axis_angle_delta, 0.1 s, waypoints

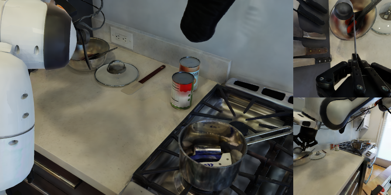R 354 673 172, 31 42 -85, 25 -90 -36, 3. Camera 27 -409 767, 44 66 -61, 83 -55 0

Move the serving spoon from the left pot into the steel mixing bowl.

position: -0.5 1.8 -0.3; rotation: 0.02 -0.35 0.94 3.1; gripper: 0.0
